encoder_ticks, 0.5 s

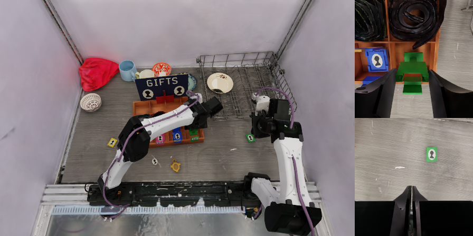R joints -9 54 56 -59 -10 -15, 214 -313 194, 56 9 -82, 18 -98 1, 0. L joints -59 127 112 -60 -26 -60, 292 -70 103, 50 6 -87, 11 -99 -1, 46. Camera -167 -5 978, 50 1 -87, -1 -100 -2
1951,2661,2690,1374,1939,1876,0,1379,3491,3319,1361,1747,1366,46

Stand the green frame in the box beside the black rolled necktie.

1951,2661,2690,1374,1939,1876,0,1377,3495,3270,1410,1744,1370,0
